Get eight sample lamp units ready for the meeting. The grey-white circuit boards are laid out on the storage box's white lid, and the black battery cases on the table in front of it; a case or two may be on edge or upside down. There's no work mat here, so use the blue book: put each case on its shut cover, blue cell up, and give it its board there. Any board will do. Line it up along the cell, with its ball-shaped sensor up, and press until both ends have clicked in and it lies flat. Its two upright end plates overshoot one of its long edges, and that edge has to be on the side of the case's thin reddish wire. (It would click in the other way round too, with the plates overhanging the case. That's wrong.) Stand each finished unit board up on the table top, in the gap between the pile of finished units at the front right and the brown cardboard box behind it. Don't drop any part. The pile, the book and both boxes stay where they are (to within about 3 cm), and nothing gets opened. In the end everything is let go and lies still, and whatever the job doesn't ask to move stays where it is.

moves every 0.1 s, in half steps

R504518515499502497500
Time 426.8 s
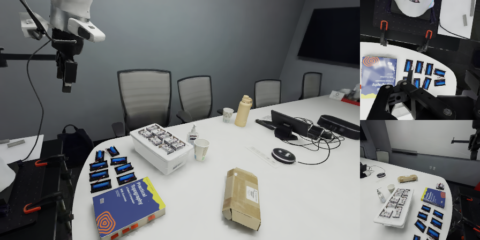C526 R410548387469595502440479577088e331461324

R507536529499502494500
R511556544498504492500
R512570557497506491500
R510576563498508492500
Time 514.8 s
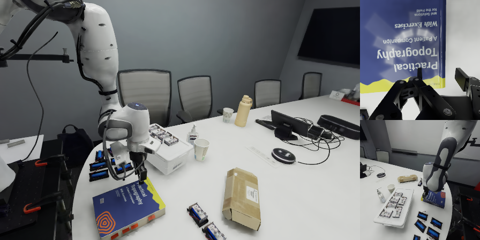C526 R465650397500600499453501588060e419486380

R383472536502502501500
R383472536
R382472538
R384472539
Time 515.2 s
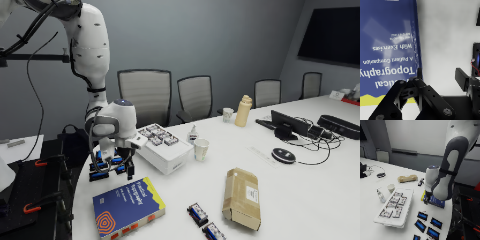C526 R452650402501600498454502589060e414484385

R384470539503500502500
R386472538
R386472536502502504500
R386474536
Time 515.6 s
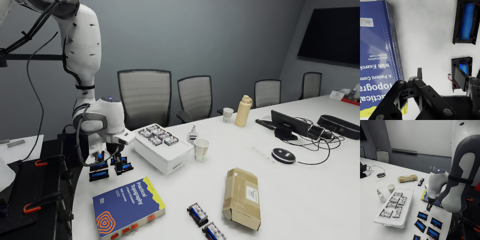C526 R439650408501600499455502589060e409483390

R391478535
R399482530
R413484525502500501500
R430492517
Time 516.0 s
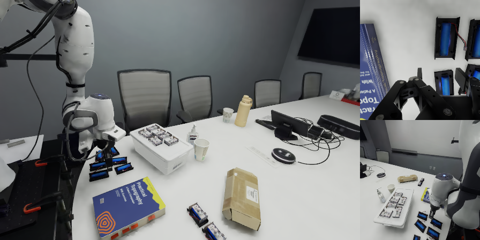C526 R427650413501600499456502590060e404482394

R443500512
R453506509
R459512506
R461514504
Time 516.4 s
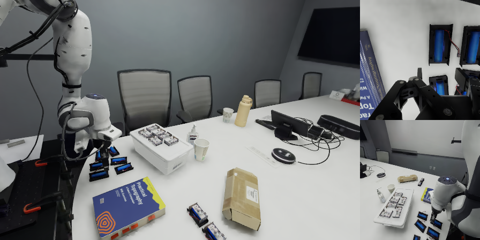C526 R424651414502600499457502590060e403483397

R462512506
R468514507
R472514510
R476512510
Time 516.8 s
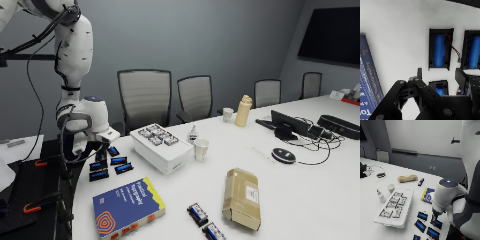C526 R422654413502600498457502590060e404486398

R478508511
R478502511
R478498511
R478496511
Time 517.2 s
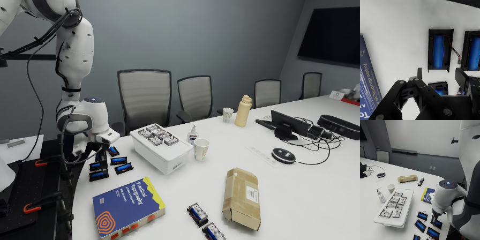C526 R421655414502600499457502590060e405487399

R480496508
R487496501
R493496495
R497496493
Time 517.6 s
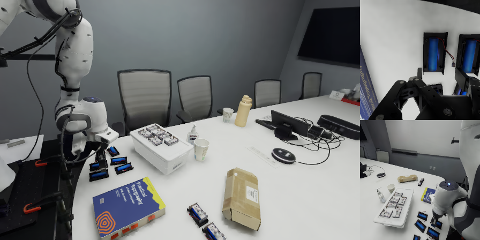C526 R419655415501600499456501590060e404487399

R499496494
R501496496
R501496498
R500496500
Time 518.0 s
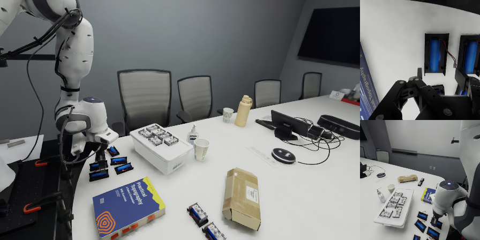C526 R419655414500600499457501590060e405487399

R502496501
R501496503
R502496501
R502496501
R500496500
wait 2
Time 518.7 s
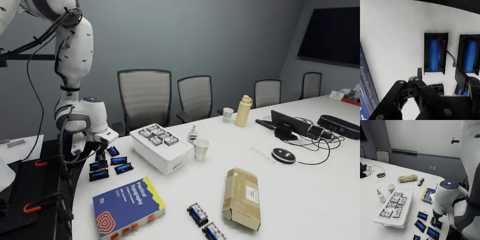C526 R419655415501600499457501590060e405487399

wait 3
R501520503
R502534504
R504538505
R504548505
R505552506
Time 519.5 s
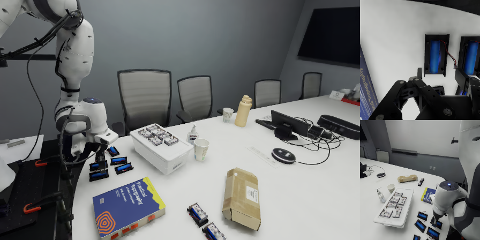C526 R419656414500600499456501590060e405488399

R505554506
R507552507
R507546507
R507544507
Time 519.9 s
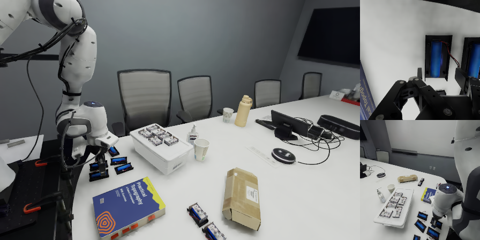C526 R419660414500600499456501590060e407492401

R507544507
R505540506
R505534506
R504528505
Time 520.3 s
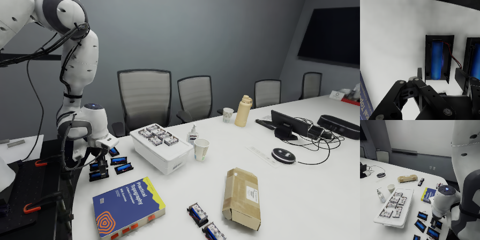C526 R419662415500600499456501590060e408494402

R504524505
R503522502
R503520502
R503520502
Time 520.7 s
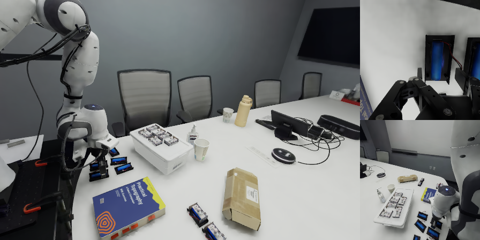C526 R419663415500600499456501590060e409495402

R503516502
R502514504
R502514504
R502514501
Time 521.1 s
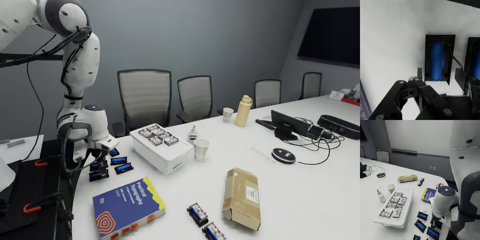C526 R419664415500600499456501590060e409496402

R502510501
R500506500
hold
hold
